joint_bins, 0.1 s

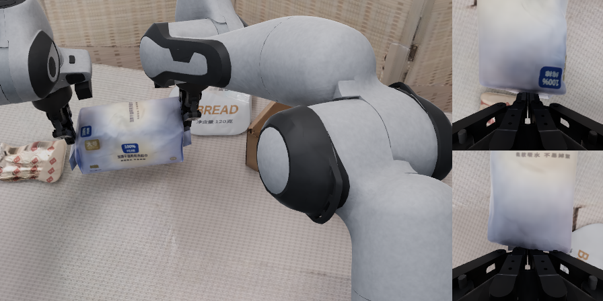R joints 14 42 20 -83 -5 124 -125, 615 134 146, -6 14 -99, 92 38 0, 1. L joints 14 10 -2 -130 -6 141 40, 526 351 149, 3 -7 -100, -93 -38 0, 2. Camera -149 -91 991, 63 12 -77, 18 -98 0

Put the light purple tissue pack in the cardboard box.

125 123 128 123 129 129 129 1 126 127 127 129 128 126 127 0
